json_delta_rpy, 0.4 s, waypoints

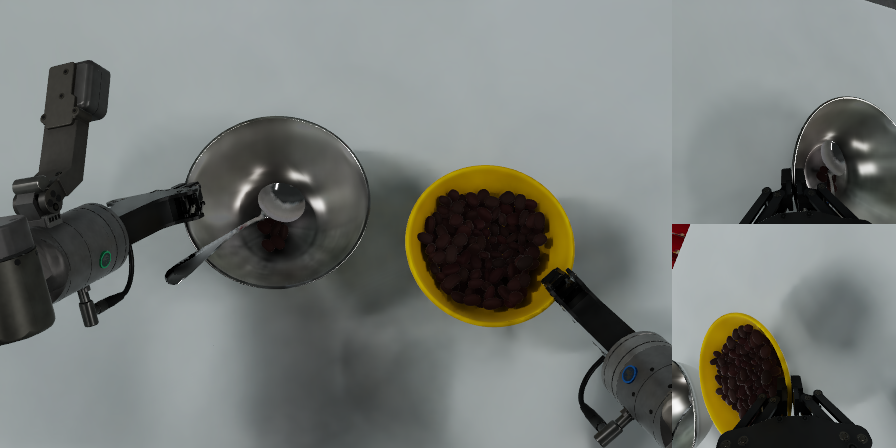R 411 -213 63, 69 24 -69, -41 -65 -64, 5. L 500 111 68, 59 -39 -71, -9 -90 43, 3. Camera 122 -16 895, 39 0 -92, -1 -100 0

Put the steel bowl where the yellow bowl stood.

{"right": {"position": {"x": -50.2, "y": 19.2, "z": -11.7}, "rotation": {"roll": 0.1, "pitch": 0.8, "yaw": 0.4}, "grip": 0.00}, "left": {"position": {"x": -0.7, "y": 5.9, "z": -11.3}, "rotation": {"roll": -0.2, "pitch": 0.1, "yaw": 1.4}, "grip": 0.00}}
